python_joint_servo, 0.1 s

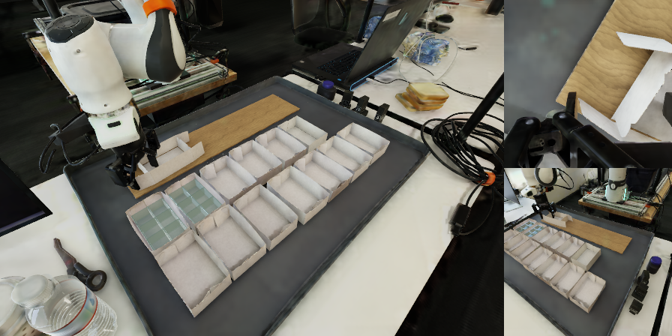R joints -16 27 -15 -130 19 154 -77, 436 -286 13, -2 2 -100, -51 86 3, 77. Camera 919 -362 469, -52 47 -72, 66 75 1
arm.servo_j([-0.284, 0.464, -0.267, -2.271, 0.326, 2.696, -1.343])
arm.gripper.move(0.077)

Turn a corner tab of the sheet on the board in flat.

arm.servo_j([-0.295, 0.494, -0.262, -2.244, 0.343, 2.722, -1.345])
arm.gripper.move(0.063)
